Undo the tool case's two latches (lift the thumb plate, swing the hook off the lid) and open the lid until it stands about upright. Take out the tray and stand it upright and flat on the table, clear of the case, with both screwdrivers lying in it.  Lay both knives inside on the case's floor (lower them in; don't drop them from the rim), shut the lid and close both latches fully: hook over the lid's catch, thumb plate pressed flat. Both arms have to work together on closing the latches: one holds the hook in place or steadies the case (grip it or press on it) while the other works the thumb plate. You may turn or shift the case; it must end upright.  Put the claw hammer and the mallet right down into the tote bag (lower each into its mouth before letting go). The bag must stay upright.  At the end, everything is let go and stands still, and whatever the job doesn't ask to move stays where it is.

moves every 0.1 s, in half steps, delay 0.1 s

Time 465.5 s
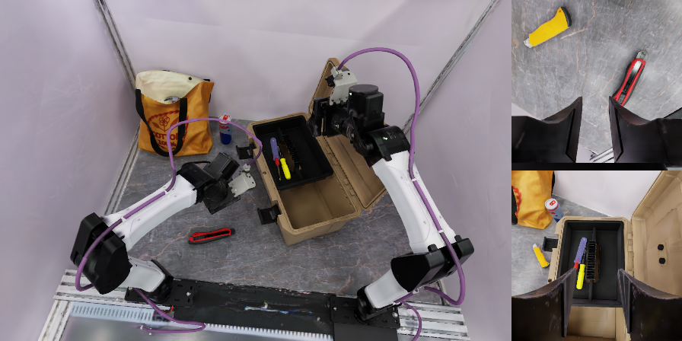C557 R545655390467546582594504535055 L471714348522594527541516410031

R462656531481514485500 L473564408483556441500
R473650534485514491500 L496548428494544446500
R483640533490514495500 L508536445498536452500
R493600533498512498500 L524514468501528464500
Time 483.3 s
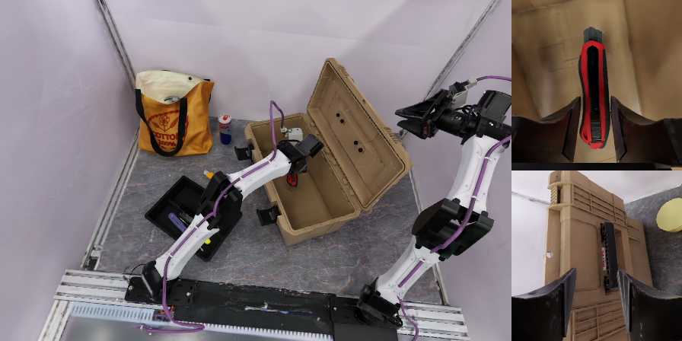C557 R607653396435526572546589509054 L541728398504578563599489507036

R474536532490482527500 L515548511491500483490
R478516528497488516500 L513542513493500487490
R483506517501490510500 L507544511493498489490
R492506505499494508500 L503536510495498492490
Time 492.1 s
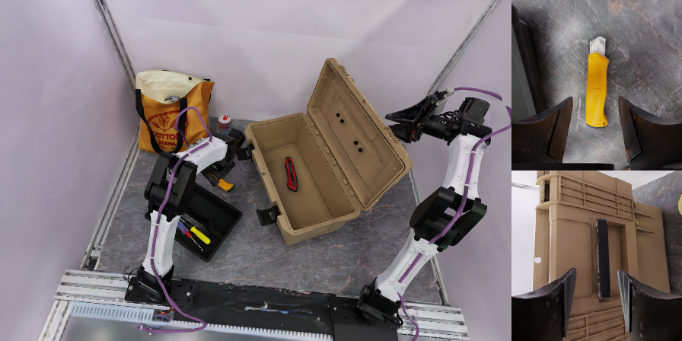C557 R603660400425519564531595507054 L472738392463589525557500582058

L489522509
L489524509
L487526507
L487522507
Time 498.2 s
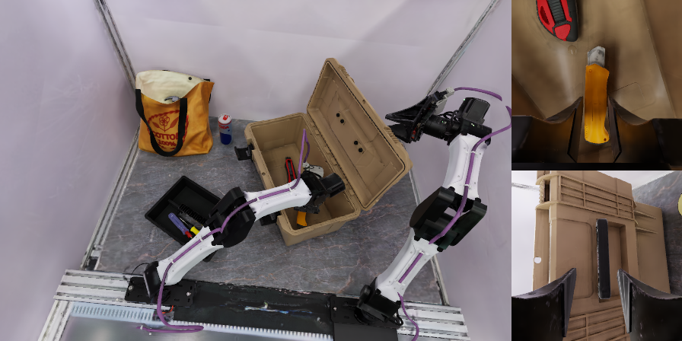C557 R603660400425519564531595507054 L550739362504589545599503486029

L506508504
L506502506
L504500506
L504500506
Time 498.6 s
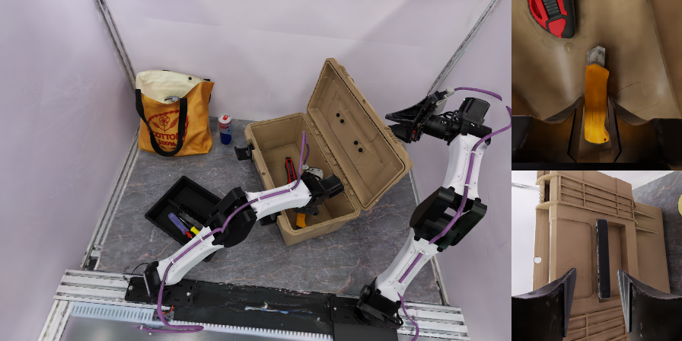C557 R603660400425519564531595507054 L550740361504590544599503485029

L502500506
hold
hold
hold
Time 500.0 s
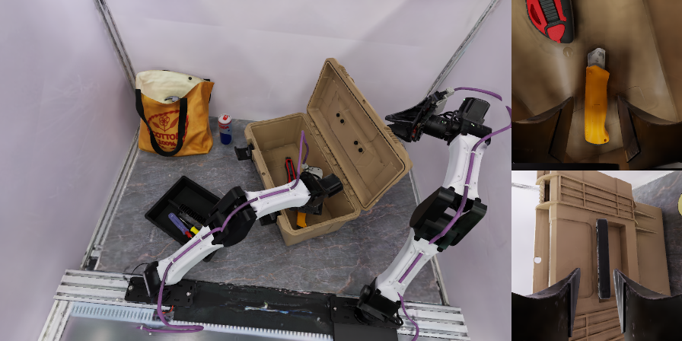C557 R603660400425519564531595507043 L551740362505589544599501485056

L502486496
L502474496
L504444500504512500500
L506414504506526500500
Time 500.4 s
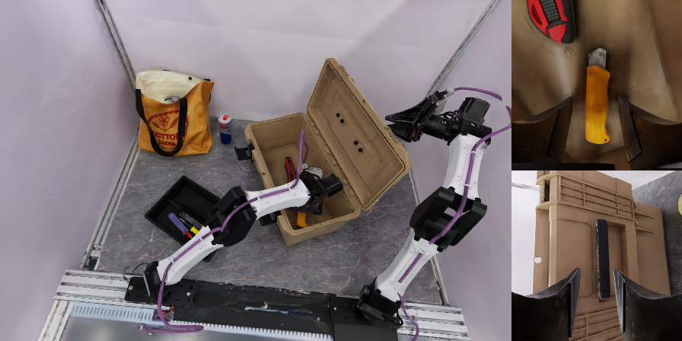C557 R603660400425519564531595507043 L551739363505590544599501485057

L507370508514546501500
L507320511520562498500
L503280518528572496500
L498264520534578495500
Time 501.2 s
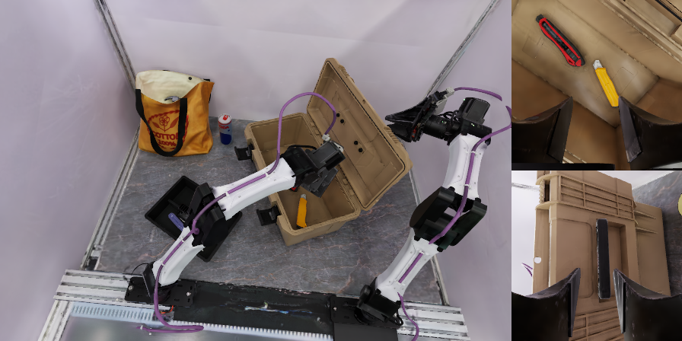C557 R603660400425519564531595507043 L548695368535579551574510433057

R498502500 L433348543531576482500
R496504500 L422384554522570472500
R494506502 L402444560511556467500
R494504502 L396480560505544465500
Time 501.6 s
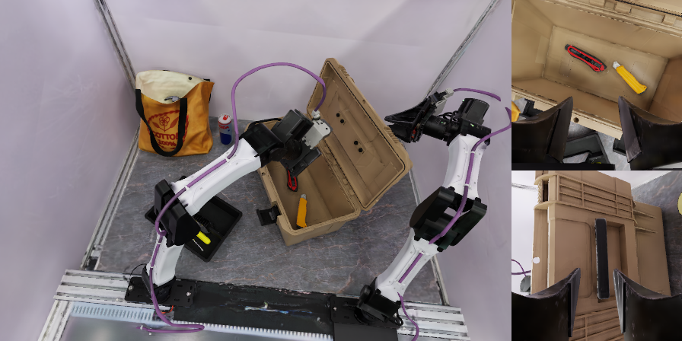C557 R604661400425520563530595506043 L531678377554571545554511417057

R492502503504502496500 L397512546503534466500
R488502503506502494500 L405516538505526463500
R484500503506500494500 L408522535509518459500
R482500505506500494500 L407522537511512457500
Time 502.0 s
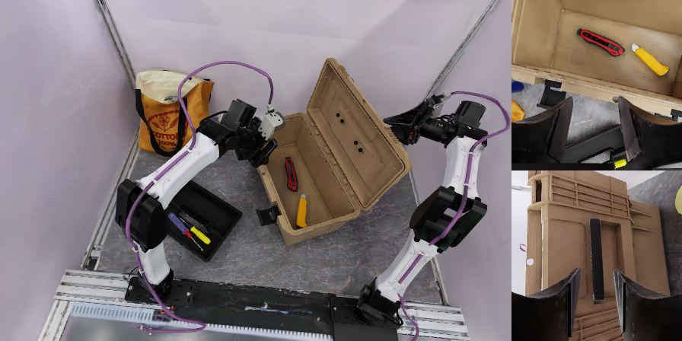C557 R602663400426521564531595505043 L507689384563568537552500414057

R483502507506500494500 L411528543516510453500
R480506506504500496500 L418532549520510450500
R478504506 L443528545524516452500
R478500506 L465520543529520456500
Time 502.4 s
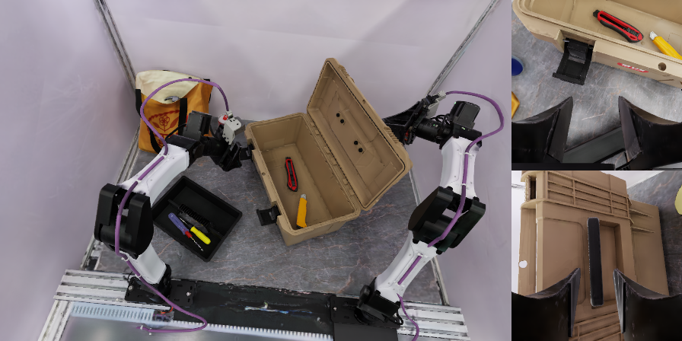C557 R599665401426522564532594505043 L487703390571557540556488418057

R476498506506500496500 L495504539531526463500
R477496508506502496500 L509508531528528470500
R479496508506502498500 L514520527524528474500
R479496508 L512528519520526478500
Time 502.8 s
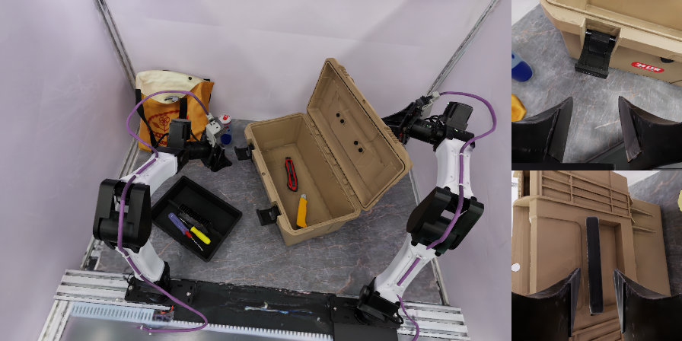C557 R596666401426522563533594506043 L484706395581542541549489413057

R483496507 L510530519521526480500
R485498507 L511530517521526482500
R485498507 L517532517521526482500
R487498507 L521536512521526482500
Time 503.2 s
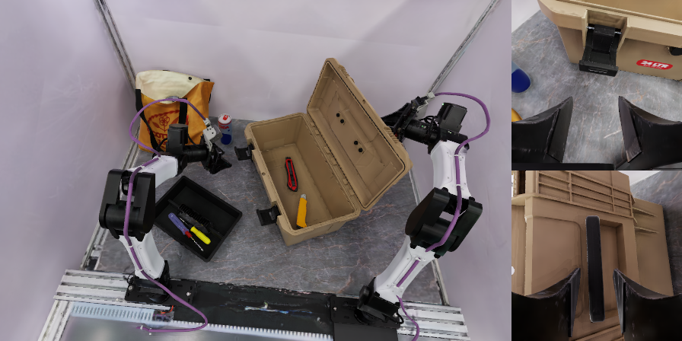C557 R593667401426522564533594506043 L484713398587534537542492410057

R489496507 L529536512521526484500
R490494505 L535534511519526484500
R494494504 L549520514517522489500
R496492502 L563508515513518491500
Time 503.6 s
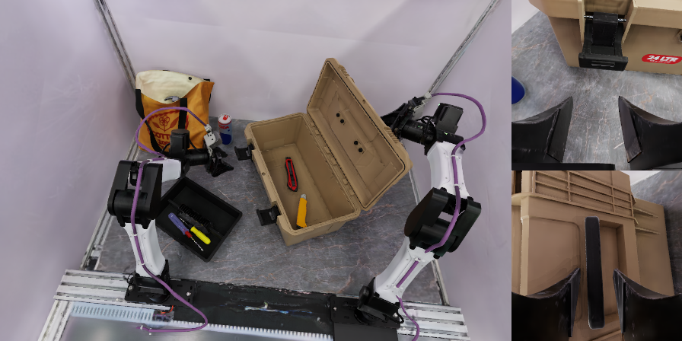C557 R592668402426522564533594506043 L486720400590528533536494407057

R498492502 L570494517511514493500
R498494502 L574482520509512493500
R498494502 L552482522508506495500
R498494502 L530488520504502496500
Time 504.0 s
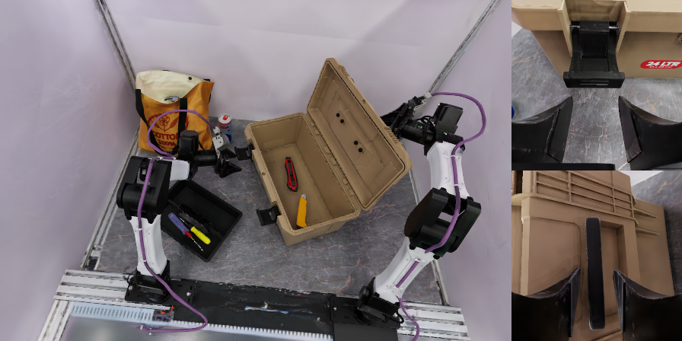C557 R592667402426522564533594507043 L494721401593525528530497404057

R498496502 L515494515
L511496513
L511498513
L511498511
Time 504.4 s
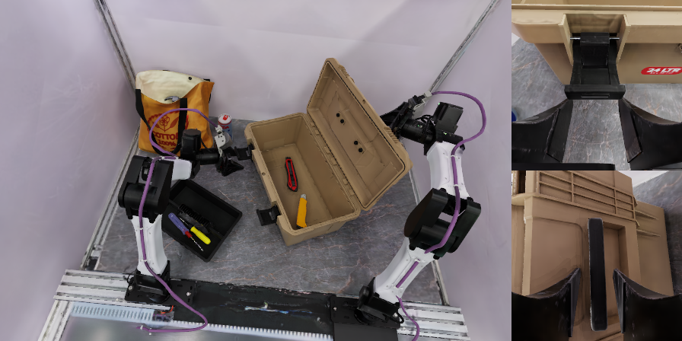C557 R591667402427521565534594508043 L495720402593524528530498405057

L511500509
L510498503
L508498501
L506496502
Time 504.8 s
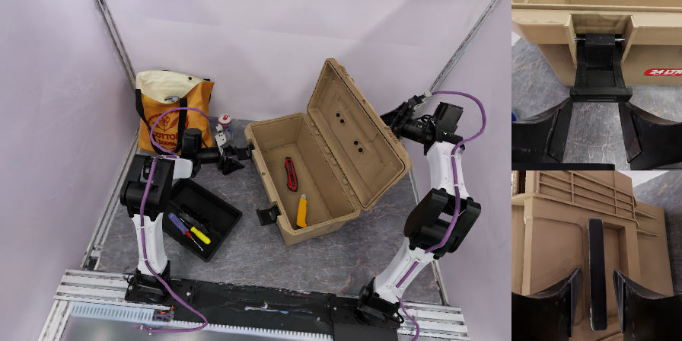C557 R591667402427521565534594508043 L496720403593523528530497405057

L506496502
L506496502
L506496500
L504496500
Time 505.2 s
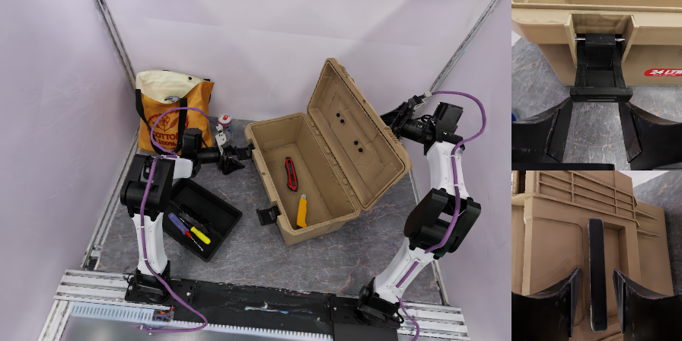C557 R591667402427521565534594508043 L496720403593523528530497405058

L504496500
L504496500
L504496500
L504496500
L504496498
hold
L486506501
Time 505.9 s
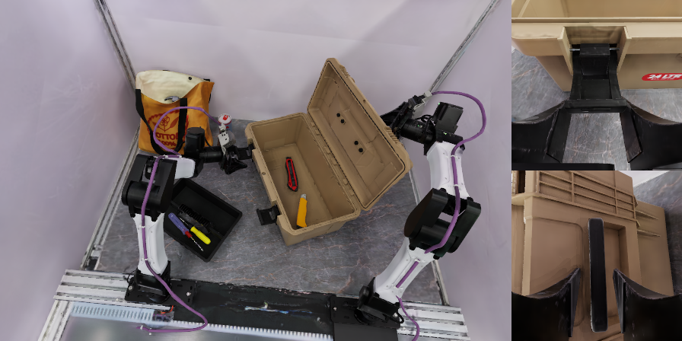C557 R591667402427521565534594508043 L499719403594522527528499404058

L480508502
L484508501
L486508499
L490508497
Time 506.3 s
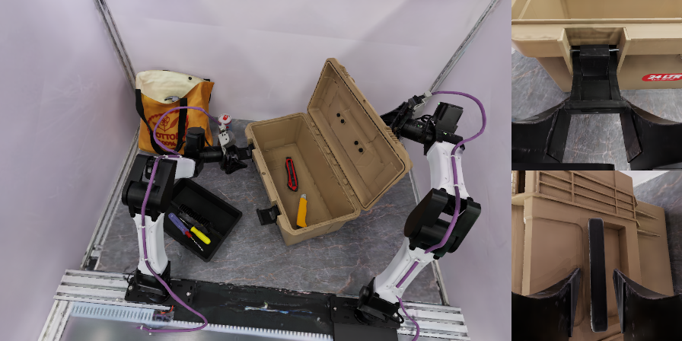C557 R591667402427521565534594508043 L498719403594522528528499404058

L496508494
L497508492
L499508492
L500506494
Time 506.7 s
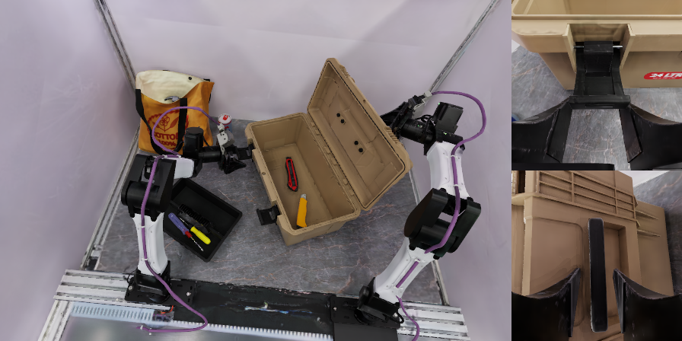C557 R591667402427521565534594508043 L497720403593522528529499404058

L500502496
hold
hold
hold
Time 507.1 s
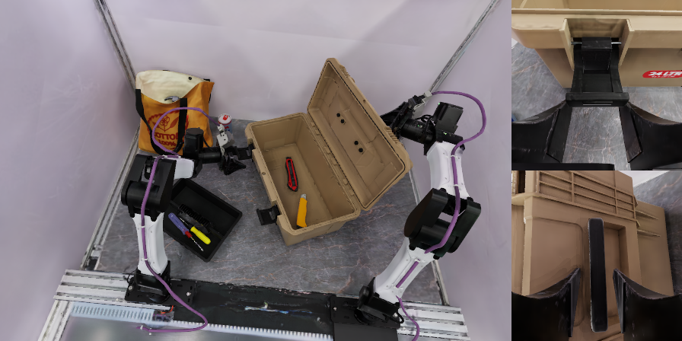C557 R591667402427521565534594508043 L497720403593523528529498404058

hold
R500500500500500500464
R500500500500500500464
R500500500500500500476
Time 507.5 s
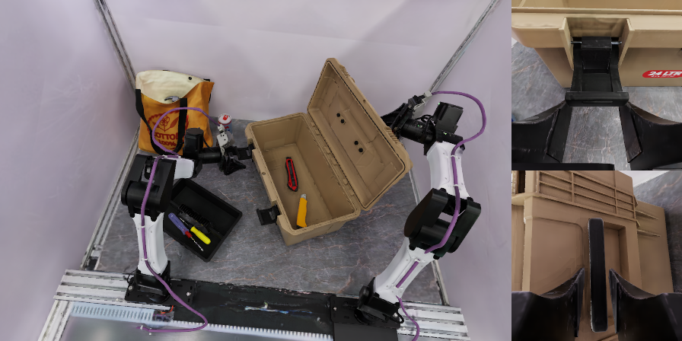C557 R591667402427521564534594507018 L497720403593523528529498404058

R500498500500500500490
R500498500500500500490
R500498500500500500490
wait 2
R494494496502496494490
R485490493505492486490
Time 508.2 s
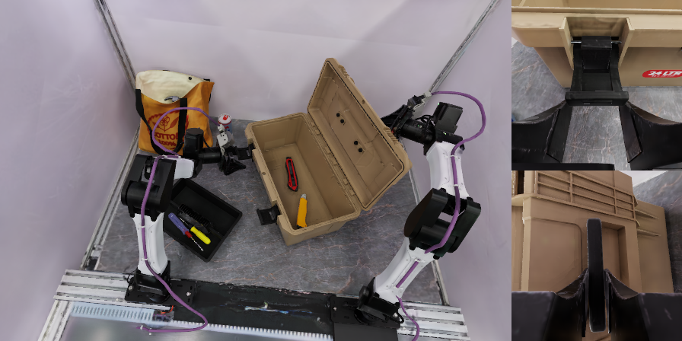C557 R591667402427522564534594508018 L497720403593523528529498404058

R473482490508492475490
R467480489510494469490
R459480485511496461490
R450478482514498453490
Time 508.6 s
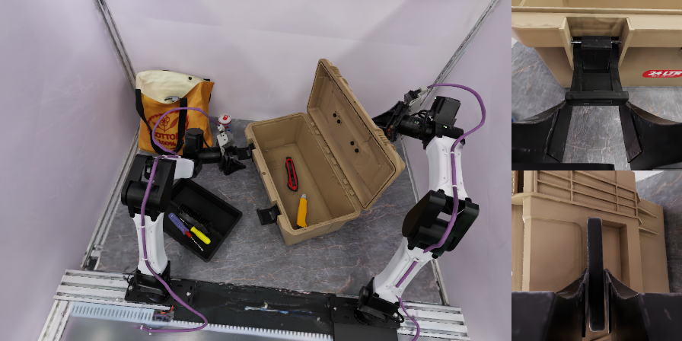C557 R586664400427528562544589512018 L497720403593523528529498404058

R438478477518500442490
R430480475521500436490
R426486474521500432490
R424494472521500430490
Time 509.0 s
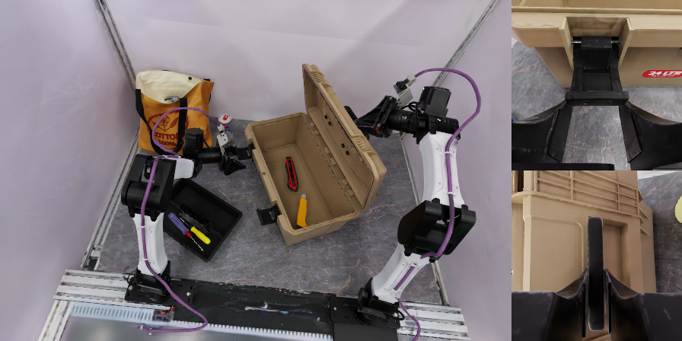C557 R574661397435542563567571521017 L497720403593523528529498404058

R428504474520502428490
R432508475522504426490
R438518477524506426490
R442522476524506428490
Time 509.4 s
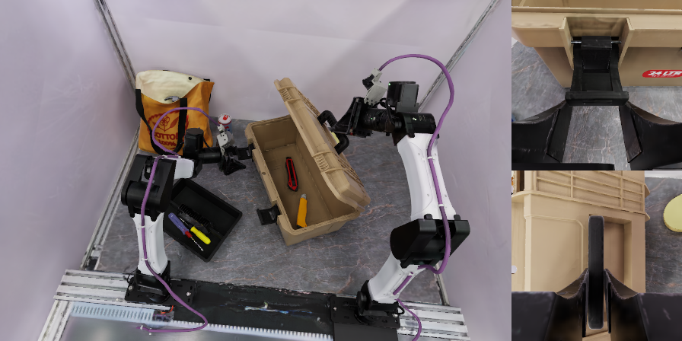C557 R559663391450558565586542529017 L497720403593523528529498404058

R448528480527506430490
R456530481529506430490
R465530485531504431490
R473526486531504431490
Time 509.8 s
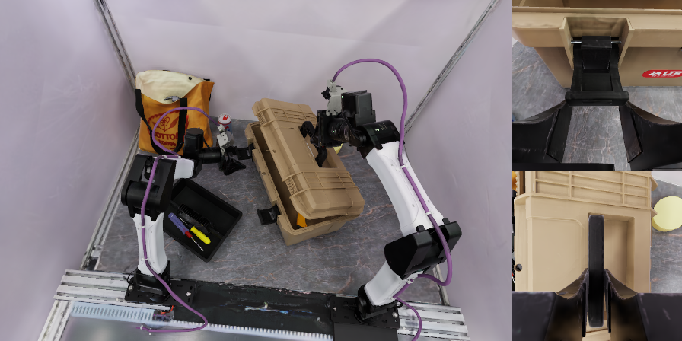C557 R545672387470566569594511531017 L497720403593523528529498404058

R481522489529502436490
R487518491529502438490
R493514492528500446490
R494512496526500450490
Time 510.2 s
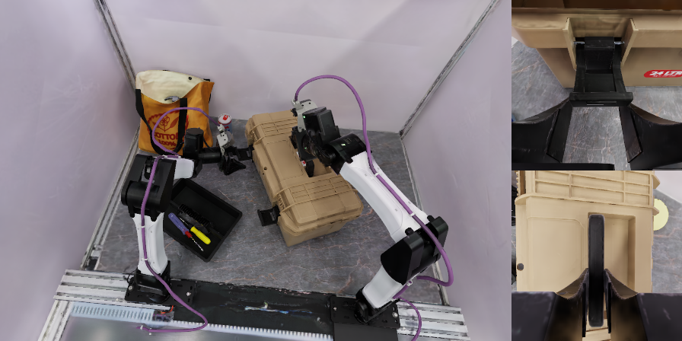C557 R539680384487566574593482532017 L497720402594523527528497404058

R498506500523500456490
R500504502519500462490 L498498506
R504504502514500473490 L498498504
R506502504510500479490 L498498504
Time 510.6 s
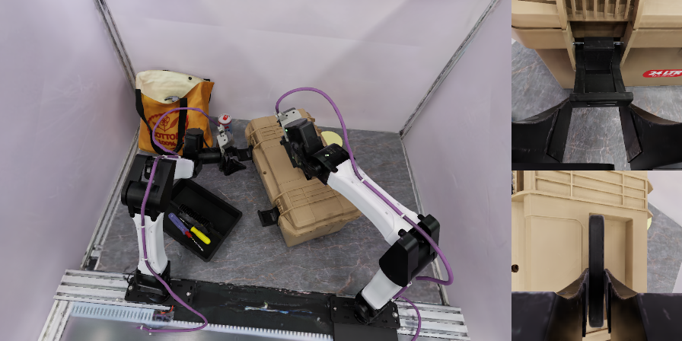C557 R537682383496561579589466531017 L497720402594523526528497404058

R508502503507500483490 L498498504
R508502505507500485490 L498498504
R508502505505500488490 L498498504
R508502505505500488490 L498500504
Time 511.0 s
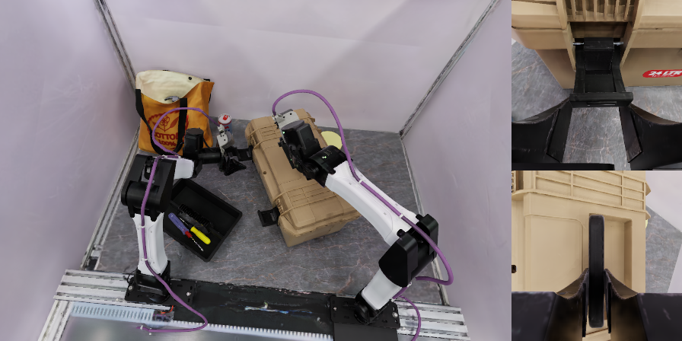C557 R537682383497561580588464530017 L497720402594523526528497404058

R510502505505500490490 L498500504
R510502505503500492490 L498500504
R510500505504500494490 L498500504
R508500503 L498500504
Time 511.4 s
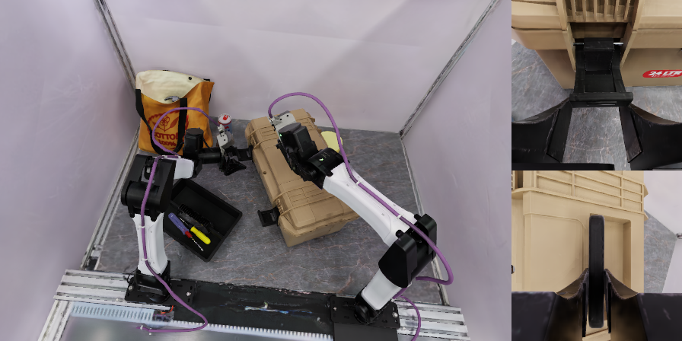C557 R537682383499559581587460530017 L497720402594523526528497404058

R508500503
R506500504
R506500504
R506500502
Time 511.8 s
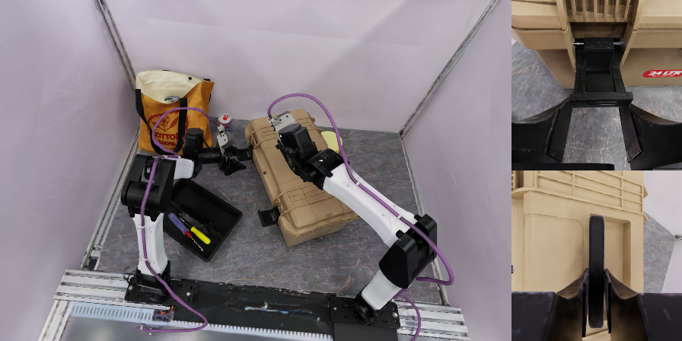C557 R537682383499559581586460530017 L497720402594523527528497404058

R506500502
R506500502
R506500502
R506500502
R506500502
R506500502
R504500500
hold
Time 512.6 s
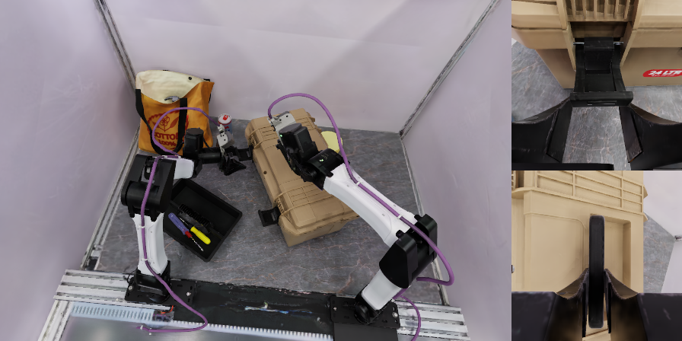C557 R537682384499558581586459531017 L497720402594523527528497404058

hold
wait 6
R504500500498502500530 L508500503
R504500500498502500530 L514500505
R496490500498502500525 L525502508502496500500
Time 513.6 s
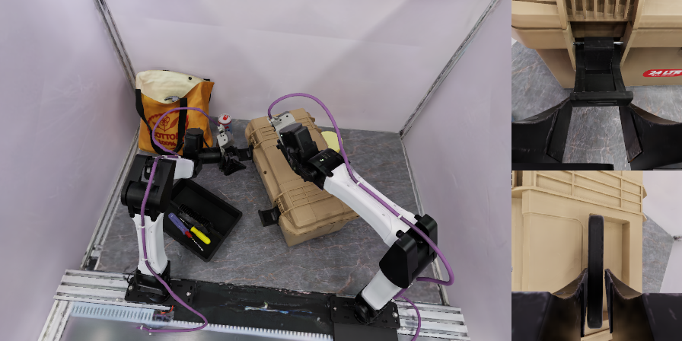C557 R540682384502559581585456530044 L497720402594523527528497404058

R467476495500498506500 L537502509
R452458496501496508500 L543504515502492500500
R444448500501498510500 L551504514502492500500
R444462502501498510500 L543506511
